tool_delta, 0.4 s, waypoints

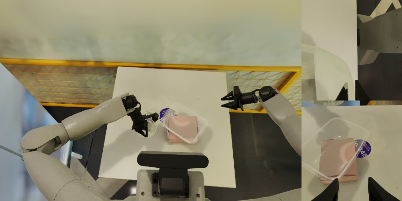R 363 1070 547, -85 53 8, 10 1 100, 34. L -44 1147 399, 37 76 -54, -8 -55 -83, 8. Camera 1391, -1 89 46, 100 2 0

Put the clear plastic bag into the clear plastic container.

R500500500500500500501 L596470526514529460493
